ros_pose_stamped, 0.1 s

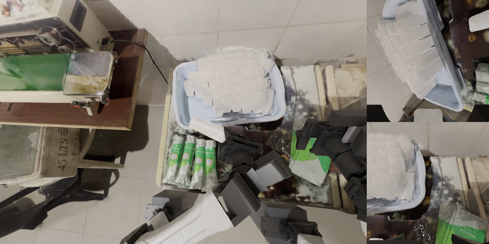R 335 -259 217, 74 -3 -67, -4 -100 1, 74. L 328 7 240, 71 0 -71, -67 32 -67, 38. Camera 237 40 764, 24 19 -95, 4 -98 -18
right_pose: {position: {x: 0.3347, y: -0.2586, z: 0.2170}, orientation: {x: 0.913, y: -0.014, z: 0.407, w: 0.012}}
right_gripper: {position: 0.0740}
left_pose: {position: {x: 0.3282, y: 0.0074, z: 0.2396}, orientation: {x: -0.539, y: 0.750, z: -0.223, w: 0.311}}
left_gripper: {position: 0.0380}

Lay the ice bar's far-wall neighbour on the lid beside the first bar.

right_pose: {position: {x: 0.3346, y: -0.2586, z: 0.2168}, orientation: {x: 0.914, y: -0.014, z: 0.406, w: 0.012}}
left_pose: {position: {x: 0.2918, y: 0.0018, z: 0.2303}, orientation: {x: -0.496, y: 0.787, z: -0.174, w: 0.322}}
left_gripper: {position: 0.0000}
